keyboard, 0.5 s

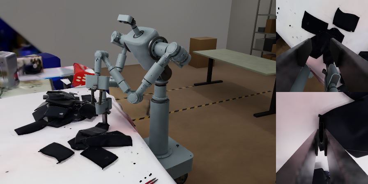R -257 863 1695, 1 100 -1, -54 0 -84, 9. L -269 601 1450, -7 97 -23, -96 0 28, 44. Base. Head 0 66. Camera 912, 0 34 94, 100 0 0

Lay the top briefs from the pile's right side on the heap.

R> a159 r211 s36 k21 e28 j14 x9
